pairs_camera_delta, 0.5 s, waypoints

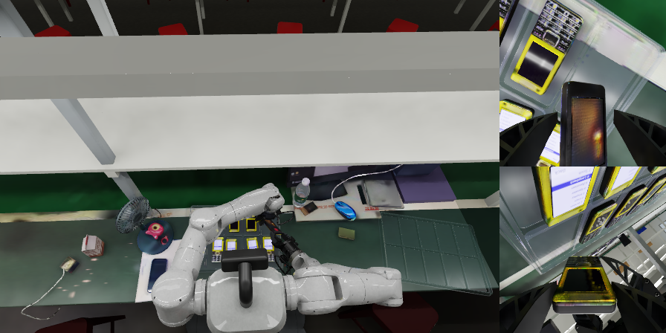R 133 321 1342, -49 -48 73, -78 -15 -61, 55. L 93 274 1388, -1 56 83, 85 -43 30, 69. Camera 1391, 1 -56 -83

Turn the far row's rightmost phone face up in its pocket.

R: position x=-1 y=-4 z=-3 rotation rx=-30.2 ry=-30.9 rz=+46.9 grip=-11 | L: position x=+0 y=+1 z=+0 rotation rx=+0.0 ry=+0.1 rz=+0.2 grip=+1
